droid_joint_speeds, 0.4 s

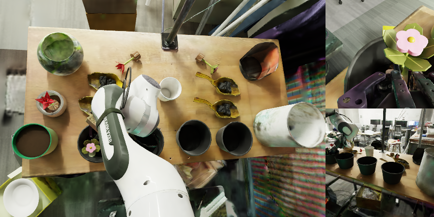R joints 39 27 -25 -111 51 97 32, 427 304 66, -55 53 -64, 69 72 0, 8. Camera 444 211 842, 16 -21 -97, -2 -98 21

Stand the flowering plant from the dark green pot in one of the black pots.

[-0.01, -0.01, 0.01, 0.00, 0.00, 0.00, 0.00, 1.00]
